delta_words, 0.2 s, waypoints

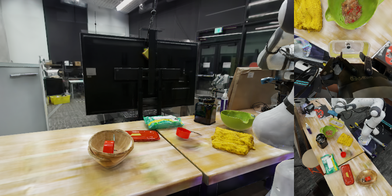R 709 209 763, 0 100 1, 61 -1 79, 71. Camera 352, 0 19 98, 100 -1 0

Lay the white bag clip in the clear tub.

R right 2 up 2 away 2 tipnear 1 close 1
